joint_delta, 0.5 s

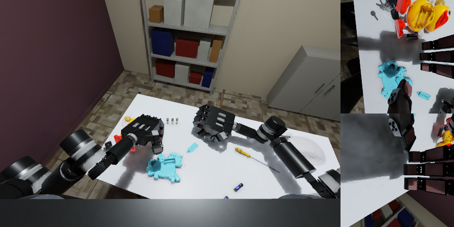R joints 137 -68 -130 -50 -30 -62 58, 576 -167 38, -37 83 -42, 90 43 6, 16, tips -22 93 160, -28 116 145, -39 126 113, -37 145 88. L joints 42 85 138 111 -5 -81 139, 435 68 103, 0 -87 -49, -70 -35 62, 76, tips -26 -97 158, -9 -176 184, -16 -198 159, -12 -215 128. Torso joints 13. Base. Camera 111 2 738, 64 0 -77, 0 -100 0

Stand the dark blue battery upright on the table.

R603460437549419360351499t500500500i500500500m500501501r500501501 Lt500500499i500500500m501499500r500500500
